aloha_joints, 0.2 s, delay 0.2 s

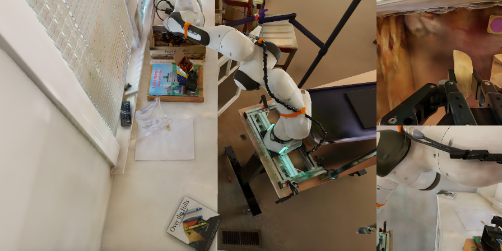R joints -30 39 -41 -73 42 114 -145, 452 -642 47, 29 -11 -95, -89 34 -31, 23. Camera 657 392 1080, -13 -44 -89, -96 29 0
[-0.530, 0.688, -0.714, -1.266, 0.725, 1.990, -2.536, 0.26]

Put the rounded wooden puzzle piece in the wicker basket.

[-0.530, 0.688, -0.714, -1.266, 0.725, 1.990, -2.536, 0.39]
